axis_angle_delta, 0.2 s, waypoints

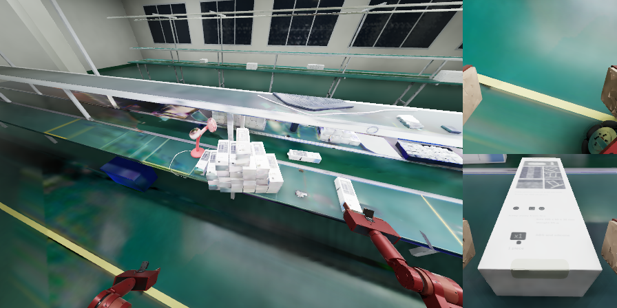R 641 -600 51, 88 -31 -35, -33 -94 0, 74. L 437 404 -203, 35 0 -94, -1 -100 0, 74. Base. Camera 357 0 666, 74 0 -68, 0 -100 0

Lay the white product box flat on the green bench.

right position: -0.7 0.2 0.9
left position: 0.0 0.0 0.0; rotation: -0.01 -0.02 1.00 0.1
base: 0.0 0.0 0.0
